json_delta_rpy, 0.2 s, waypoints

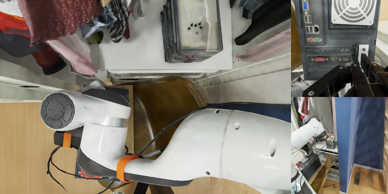R 303 424 -31, -1 -3 -100, -29 96 -3, 13. Camera 372 317 731, 5 -7 -100, 37 -93 8

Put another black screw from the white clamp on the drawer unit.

{"arm": {"position": {"x": -5.8, "y": 23.9, "z": -20.7}, "rotation": {"roll": 1.8, "pitch": -0.5, "yaw": -0.5}}}
